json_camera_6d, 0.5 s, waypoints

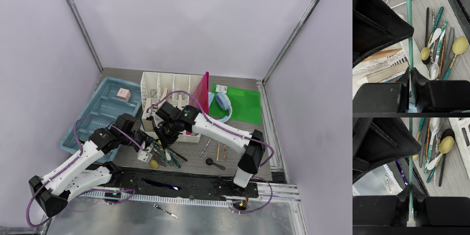R -56 126 827, -52 46 72, 52 -50 70, 6. L -112 106 852, 75 26 61, -45 87 18, 5. Camera 978, 2 -51 -86
{"right": {"position": [-0.056, 0.126, 0.827], "rotation": [-0.678, -0.735, -0.016, 0.520, -0.495, 0.696], "gripper": 0.006}, "left": {"position": [-0.112, 0.106, 0.852], "rotation": [0.483, 0.409, -0.774, -0.451, 0.874, 0.181], "gripper": 0.005}}

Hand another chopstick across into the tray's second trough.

{"right": {"position": [-0.055, 0.127, 0.826], "rotation": [-0.679, -0.734, -0.013, 0.519, -0.493, 0.698], "gripper": 0.020}, "left": {"position": [-0.115, 0.109, 0.855], "rotation": [0.502, 0.404, -0.765, -0.457, 0.875, 0.161], "gripper": 0.000}}
